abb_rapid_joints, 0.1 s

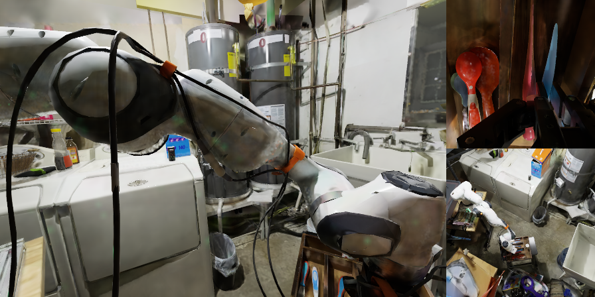R joints -29 83 -17 -52 39 135 -77, 625 -455 -203, 20 7 -98, -34 94 0, 9. Camera 180 -468 244, 68 71 -17, 71 -70 -6
MoveAbsJ [-28.8,82.8,-17.4,-51.5,38.9,135.3,-76.7], vmax, fine, tool0;
g_MoveTo 8.5;

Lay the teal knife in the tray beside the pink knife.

MoveAbsJ [-30.0,83.5,-16.3,-50.4,39.6,135.4,-77.5], vmax, fine, tool0;
g_MoveTo 0.5;
